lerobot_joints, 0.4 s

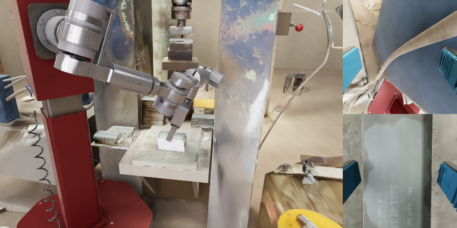R joints 158 -89 20 31 -96 86 -106, 390 -141 67, -25 28 -92, 74 67 1, 74. L joints -46 19 121 122 29 137 -120, 255 454 475, 55 -4 -83, 47 -81 35, 74. Camera -160 -951 550, 52 77 -37, 83 -56 0
{"right_j1.pos": 157.8, "right_j2.pos": -89.3, "right_j3.pos": 20.1, "right_j4.pos": 31.3, "right_j5.pos": -96.1, "right_j6.pos": 86.3, "right_j7.pos": -105.6, "right_grip.pos": 100, "left_j1.pos": -46.4, "left_j2.pos": 19.3, "left_j3.pos": 120.6, "left_j4.pos": 122.4, "left_j5.pos": 28.7, "left_j6.pos": 137.2, "left_j7.pos": -120.2, "left_grip.pos": 100}

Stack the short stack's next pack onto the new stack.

{"right_j1.pos": 157.6, "right_j2.pos": -89.5, "right_j3.pos": 20.5, "right_j4.pos": 31.1, "right_j5.pos": -96.5, "right_j6.pos": 86.4, "right_j7.pos": -105.7, "right_grip.pos": 32, "left_j1.pos": -46.4, "left_j2.pos": 19.3, "left_j3.pos": 120.6, "left_j4.pos": 122.4, "left_j5.pos": 28.7, "left_j6.pos": 137.2, "left_j7.pos": -120.2, "left_grip.pos": 100}
